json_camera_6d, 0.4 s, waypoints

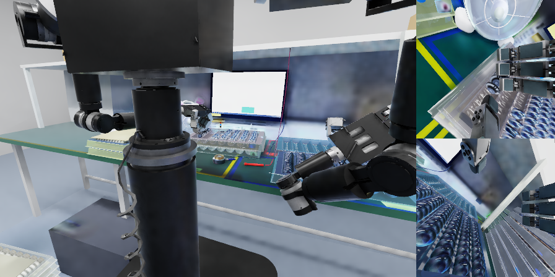R 478 -34 632, 38 9 92, -92 -9 39, 114, tips -112 -40 144, -161 -174 131, -137 -196 130, -109 -215 123. L -45 -37 1117, -9 93 36, 36 -30 88, 24, tips -110 70 127, -99 100 118, -73 115 121, -51 136 118. Camera 353, -1 -96 -28
{"right": {"position": [0.478, -0.034, 0.632], "rotation": [-0.122, 0.991, -0.047, -0.917, -0.094, 0.387], "gripper": 0.114, "thumb": [-0.112, -0.040, 0.144], "index": [-0.161, -0.174, 0.131], "middle": [-0.137, -0.196, 0.130], "ring": [-0.109, -0.215, 0.123]}, "left": {"position": [-0.045, -0.037, 1.117], "rotation": [-0.930, -0.211, 0.303, 0.357, -0.304, 0.884], "gripper": 0.024, "thumb": [-0.110, 0.070, 0.127], "index": [-0.099, 0.100, 0.118], "middle": [-0.073, 0.115, 0.121], "ring": [-0.051, 0.136, 0.118]}}

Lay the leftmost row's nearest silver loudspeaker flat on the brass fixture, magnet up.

{"right": {"position": [0.476, -0.035, 0.633], "rotation": [-0.123, 0.991, -0.047, -0.917, -0.095, 0.387], "gripper": 0.114, "thumb": [-0.112, -0.040, 0.144], "index": [-0.161, -0.173, 0.131], "middle": [-0.137, -0.196, 0.130], "ring": [-0.109, -0.214, 0.123]}, "left": {"position": [-0.039, -0.035, 1.135], "rotation": [-0.930, -0.211, 0.301, 0.356, -0.307, 0.883], "gripper": 0.017, "thumb": [-0.110, 0.070, 0.127], "index": [-0.095, 0.095, 0.119], "middle": [-0.069, 0.110, 0.119], "ring": [-0.048, 0.130, 0.116]}}
